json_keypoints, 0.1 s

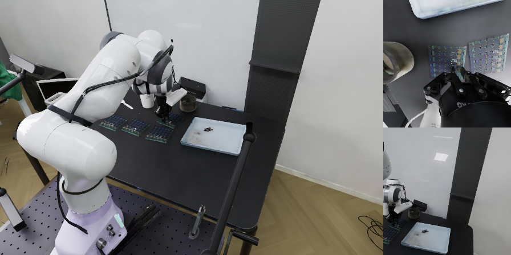R 680 135 23, 0 0 -100, -99 16 0, 23. Camera -285 -437 862, 71 31 -63, 39 -92 -1
{"arm": {"points": [680.7, 134.6, 142.5, 701.5, 131.3, 22.4, 658.7, 138.0, 22.6]}}

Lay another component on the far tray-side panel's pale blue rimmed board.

{"arm": {"points": [683.3, 135.9, 145.5, 692.9, 134.3, 25.5, 673.2, 137.3, 25.5]}}
